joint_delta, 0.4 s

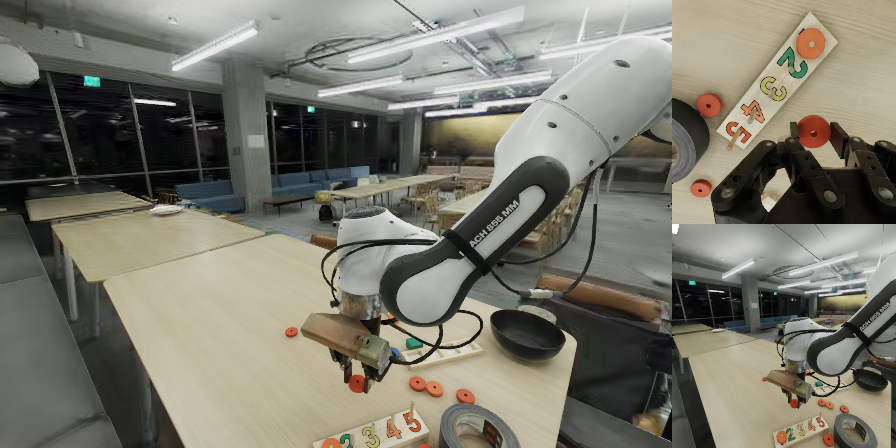R joints -9 9 32 -130 -11 140 107, 495 208 95, 3 0 -100, 97 23 3, 36. Camera 210 557 539, 67 -69 -27, -72 -70 -1

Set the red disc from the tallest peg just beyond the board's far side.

R543637456594422508552464
